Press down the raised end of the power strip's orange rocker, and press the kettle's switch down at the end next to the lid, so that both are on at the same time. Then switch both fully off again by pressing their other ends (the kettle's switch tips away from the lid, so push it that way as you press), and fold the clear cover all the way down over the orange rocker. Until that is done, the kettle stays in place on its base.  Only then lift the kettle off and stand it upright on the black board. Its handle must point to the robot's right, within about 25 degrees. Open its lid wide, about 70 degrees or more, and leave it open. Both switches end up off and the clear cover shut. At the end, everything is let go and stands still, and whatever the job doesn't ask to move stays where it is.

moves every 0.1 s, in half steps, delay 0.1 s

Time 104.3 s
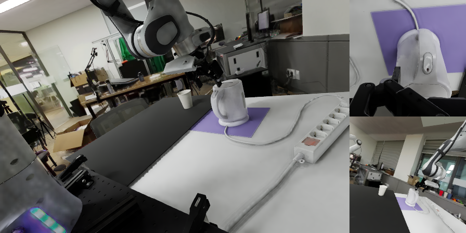C521 R526547417527593525431501573088e447413346

R499504502
R501504503
R501502503
R501502503
R501502503
R501502503
R501502503
R501502503
R510524511500500500473
R519546520500500500473
R521546521502500501477
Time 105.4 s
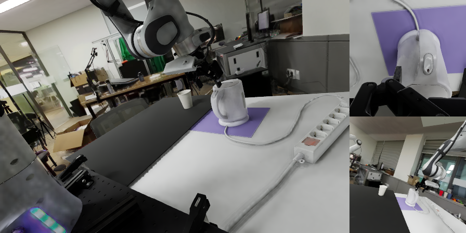C521 R526549417527593525431501573075e448414347

R525554526502500501486
R530552525503500499495
R531544524
R529542523
R527536522
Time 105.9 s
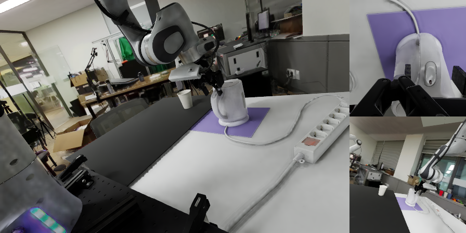C521 R528557420526594524431501572061e452419351

R524532518
R522524515
R520522514
R518520513
R518522513
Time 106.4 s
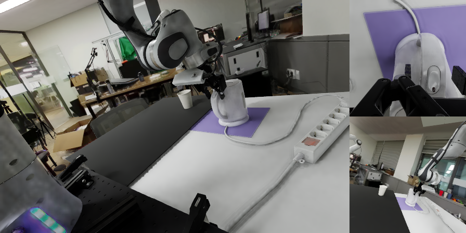C521 R529561421526594523431501573061e454423353

R518522513
R519522511
R517516510
R515512510
R514508509505500498460
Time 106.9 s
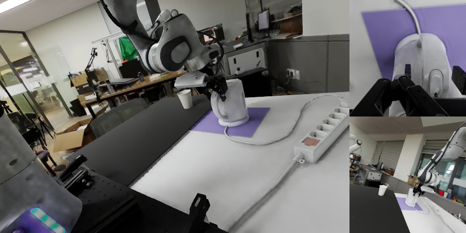C521 R530564422526594523431501573061e456424355

R512504508505500498460
R513504506505500498460
R511504505504500497460
R510504503503500499460
R507504503501498498469
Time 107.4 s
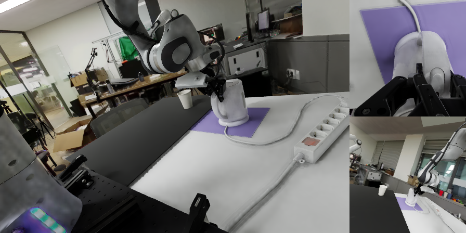C521 R531564422527593525432500573025e457425354

R504504502501498498475
R504504502501498498475
R504504502500500500475
R502504501
R500504500
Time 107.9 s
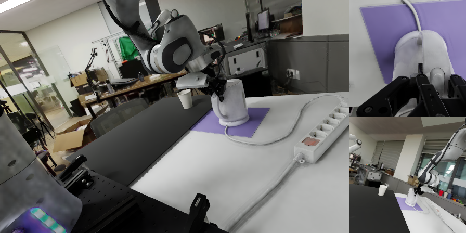C521 R532564423527593526431500573025e457425354

R500504500
R498504499
R498504499
R498504499
R498504499
